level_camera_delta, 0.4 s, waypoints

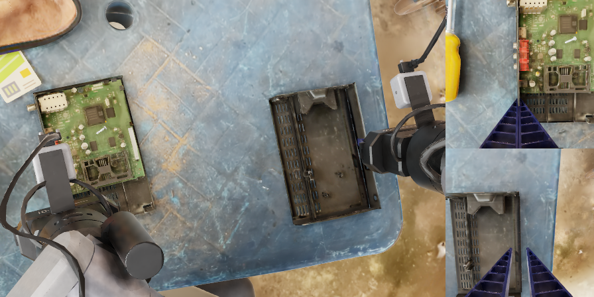R 467 820 118, -6 95 30, 98 0 19, 24. L 26 848 16, -10 94 34, 96 1 26, 3. Camera 867, 28 95 11, 96 -28 0

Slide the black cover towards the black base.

R500513501500500500499 L500500500500500500497
